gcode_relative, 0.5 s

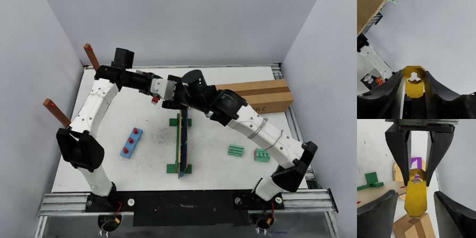R 313 27 349, 62 64 -46, 73 -25 63, 47. L 347 48 320, 12 -86 -49, 71 -27 65, 26. Camera -161 5 959, 51 1 -86, -1 -100 -2

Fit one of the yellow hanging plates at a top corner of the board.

T1 G91 G1 X-41.0 Y-45.0 Z19.3 A-1.7 B1.3 C-0.4 S46.8
T2 G91 G1 X-1.1 Y-1.8 Z0.1 A0.0 B0.0 C0.0 S0.0
